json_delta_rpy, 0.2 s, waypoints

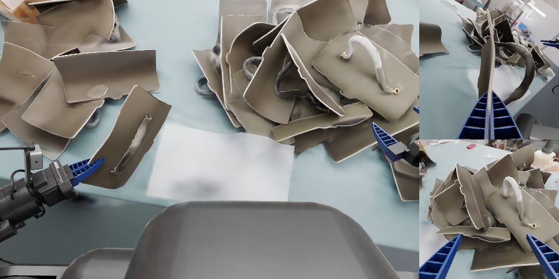R 345 -415 250, 77 31 -56, 38 -93 0, 102. L 256 276 159, 54 -80 -26, -57 -57 59, 2. Camera 130 1 893, 25 0 -97, 2 -100 0

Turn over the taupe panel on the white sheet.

{"left": {"position": {"x": -1.4, "y": 19.9, "z": -14.3}, "rotation": {"roll": -9.9, "pitch": 13.3, "yaw": 4.8}, "grip": 0.00}}
